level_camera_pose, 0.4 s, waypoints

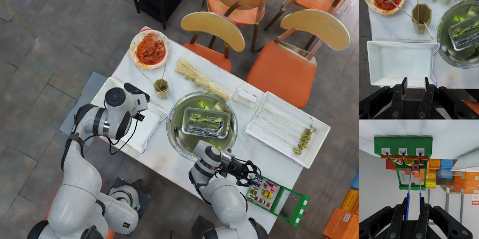R 377 1307 -121, 87 12 -48, 48 3 88, 36. L -220 1197 191, -1 100 0, 86 0 -52, 45. Camera 1475, 0 99 14, 100 0 0
R594827220587512452548503588036 L445799298499600500586500448045

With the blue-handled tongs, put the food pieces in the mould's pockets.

R595829221589510455545499589034
